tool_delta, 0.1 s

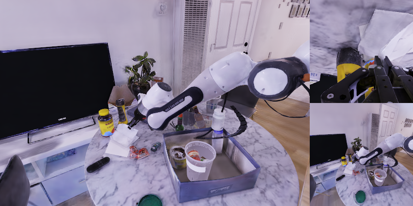R -156 511 734, -55 79 27, -43 0 -90, 8. Camera 591, -2 45 89, 100 3 0

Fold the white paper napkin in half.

R498497503500498500492
